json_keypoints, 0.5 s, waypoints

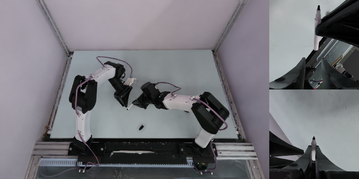R 262 37 88, 42 51 -75, -47 -58 -66, 8. L 243 95 103, -42 -50 -76, -47 -60 65, 27. Camera -178 5 974, 51 3 -86, 1 -100 -3
{"right": {"points": [211.3, -24.4, 177.4, 268.3, 45.3, 96.8, 255.2, 29.4, 78.5]}, "left": {"points": [293.1, 154.1, 194.8, 232.2, 80.6, 118.3, 254.2, 108.7, 88.2]}}

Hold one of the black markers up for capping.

{"right": {"points": [211.4, -24.6, 175.3, 265.9, 42.5, 91.5, 256.3, 30.8, 78.3]}, "left": {"points": [290.4, 132.3, 180.7, 232.0, 57.9, 103.4, 254.0, 85.4, 73.9]}}
